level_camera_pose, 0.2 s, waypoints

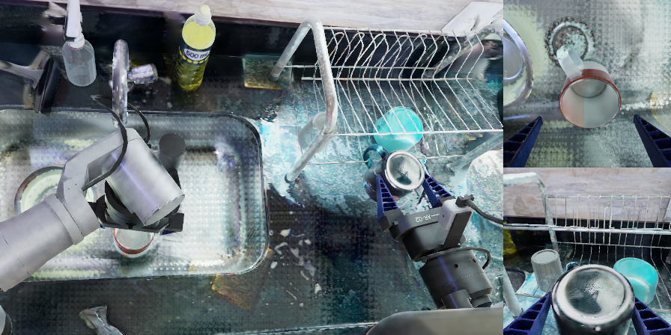R 445 735 272, -26 18 95, 96 0 27, 79. L -3 916 195, 0 100 0, 100 0 -7, 103. Camera 1031, 22 92 33, 97 -23 0
R611684318474518595596500527079 L499729299500600500600500493103

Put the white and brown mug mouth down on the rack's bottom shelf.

R610683322473517595596501527067 L500733299500600500600500493103
